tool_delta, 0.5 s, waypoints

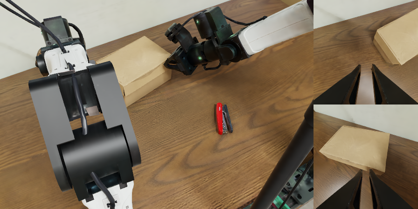R 36 585 658, -70 61 38, 49 3 87, 16. L -198 550 542, -9 81 58, 99 -1 17, 26. Camera 694, 0 76 65, 100 0 0

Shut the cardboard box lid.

R543499447500508498534 L500504557469509534487
